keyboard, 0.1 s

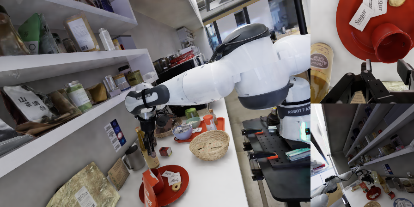R -172 375 729, -26 96 -10, -16 -15 -98, 46. Camera 552, -8 20 98, 93 37 0

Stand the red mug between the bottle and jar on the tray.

> a4 f3 s2 l1 x1
